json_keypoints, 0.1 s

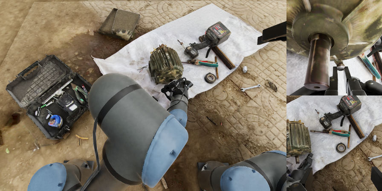R 378 -360 440, 50 2 -86, 1 -100 -2, 88. L 467 -199 58, 85 -25 -47, 20 -66 72, 12. Camera 66 -2 746, 42 2 -91, 2 -100 -1
{"right": {"points": [317.6, -363.1, 543.5, 377.3, -306.6, 440.9, 378.2, -414.2, 438.6]}, "left": {"points": [365.4, -168.6, 113.6, 470.2, -209.4, 69.0, 463.9, -188.5, 46.1]}}

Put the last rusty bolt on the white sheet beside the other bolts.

{"left": {"points": [362.0, -169.8, 113.7, 465.5, -207.4, 64.8, 461.5, -194.2, 50.3]}}
